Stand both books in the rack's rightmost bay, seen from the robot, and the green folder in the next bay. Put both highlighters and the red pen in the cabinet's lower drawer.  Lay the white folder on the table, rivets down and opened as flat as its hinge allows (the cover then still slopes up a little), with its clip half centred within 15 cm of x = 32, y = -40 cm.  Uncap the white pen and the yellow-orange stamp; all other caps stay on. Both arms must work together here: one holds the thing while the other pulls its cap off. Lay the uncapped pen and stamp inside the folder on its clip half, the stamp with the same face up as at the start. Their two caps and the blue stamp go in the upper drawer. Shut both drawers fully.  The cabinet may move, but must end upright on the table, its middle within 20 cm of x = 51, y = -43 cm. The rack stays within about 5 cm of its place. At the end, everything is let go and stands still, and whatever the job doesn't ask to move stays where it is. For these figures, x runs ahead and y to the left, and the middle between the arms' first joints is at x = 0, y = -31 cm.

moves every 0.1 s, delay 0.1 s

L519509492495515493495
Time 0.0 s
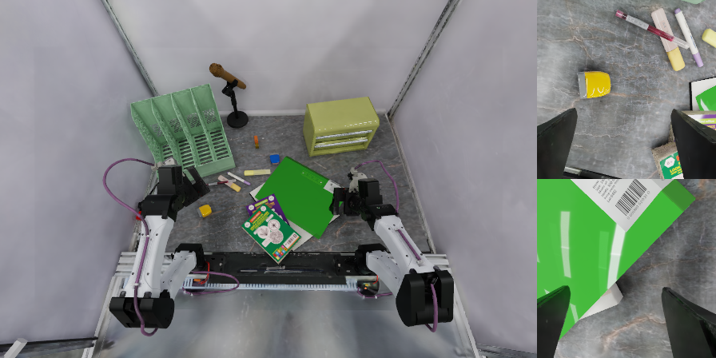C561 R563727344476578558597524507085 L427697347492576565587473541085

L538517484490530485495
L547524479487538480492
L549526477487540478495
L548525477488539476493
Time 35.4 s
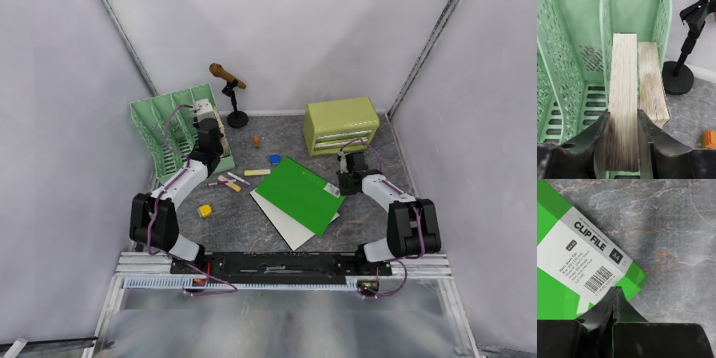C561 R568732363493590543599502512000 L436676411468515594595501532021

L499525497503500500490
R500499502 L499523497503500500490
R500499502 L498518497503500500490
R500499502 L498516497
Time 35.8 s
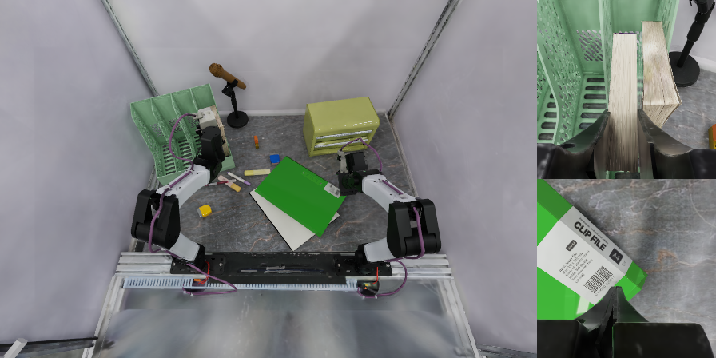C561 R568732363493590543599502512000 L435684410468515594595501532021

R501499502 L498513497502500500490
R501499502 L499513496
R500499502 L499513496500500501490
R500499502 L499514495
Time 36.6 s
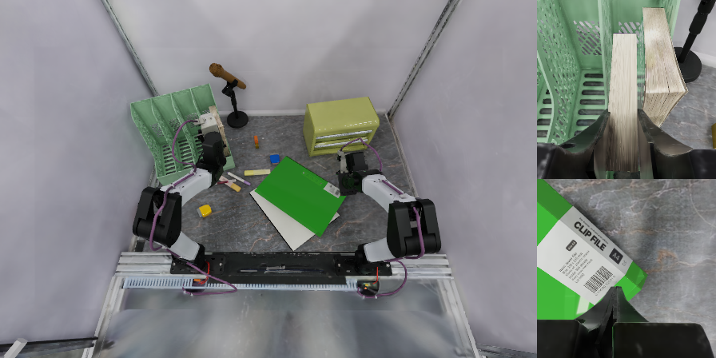C561 R568732363493590543599502512000 L436689410469514594595500532021

L498514495
R500499502 L498514495
L498514495
L498514495498500501520
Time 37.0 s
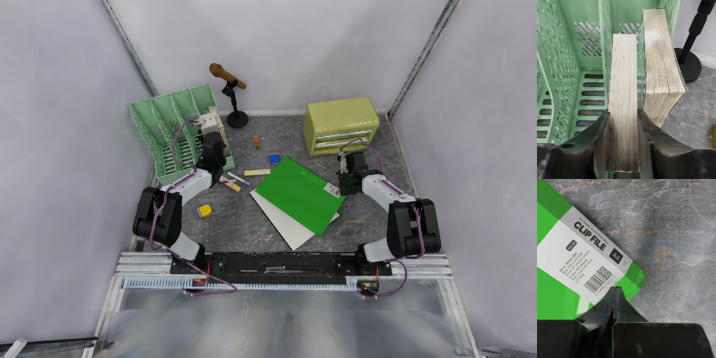C561 R568732363493590543599502512000 L435689410468513594595500532021

L499514496497500501520
L499514496496500501519
L500511498495500501500
R500499502 L500509498496500501500
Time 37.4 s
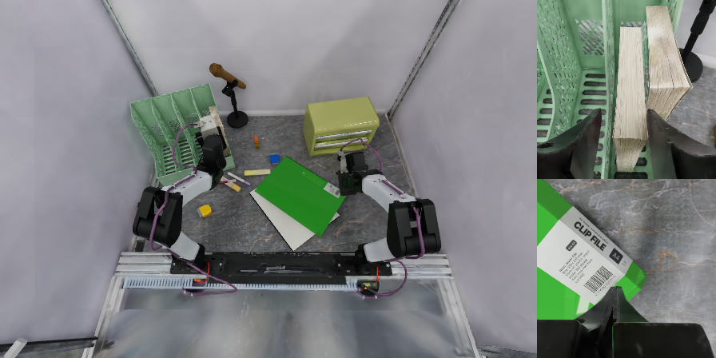C561 R568732363493590543599502512000 L435690409468512594595500532040

L500508499496500501500
R500499502 L500507499497500501500
R500499502 L500505499
R500499502 L500502499
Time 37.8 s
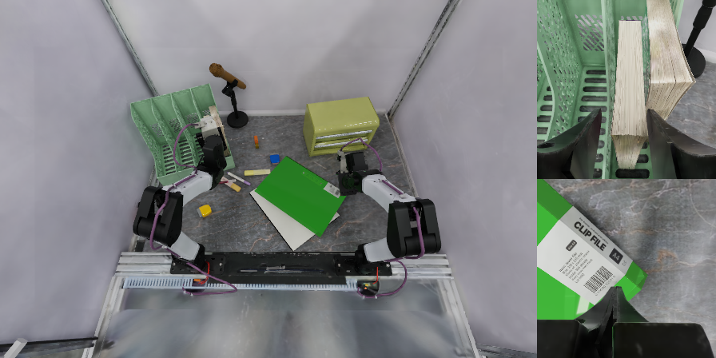C561 R568732363493590543599502512000 L435692409468514594595501532040

R500499502
R501499502
R501499502
R500499502 L500498500
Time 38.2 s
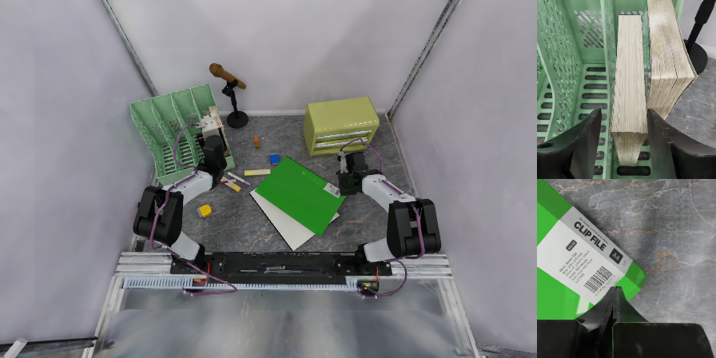C561 R568732363493590543599502512000 L435693409468516594595502532040

L500498500
R500499502 L500498500
R501499502 L499498500
R501499502 L499498500
R500499502 L499498500
R500499502 L499498500
R500499502 L499498500
L510496482498503498500
L522494464496506496500
R500499502 L536492450497516489500
R500499502 L542488446499524483500
R500499502 L537501456497528477500
R500499502 L535517466494532474500
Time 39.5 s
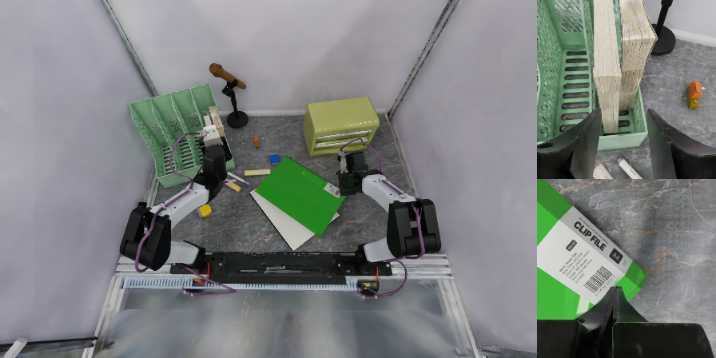C561 R568732363493590543599502512000 L445689395484517597598493518040

R500499502 L535529471490533472500
R500499502 L534534471487534471500
R501499502 L537527467487534469500
R501499502 L540518465488535467500
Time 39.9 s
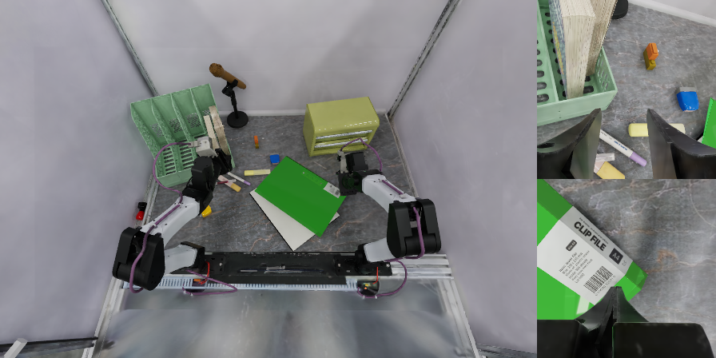C561 R568732363493590543599502512000 L451697386514526596595469495040

R501499502 L539516461486534466500
L537512460485533465500
R500499502 L535509459484532466500
L533509458482531466500
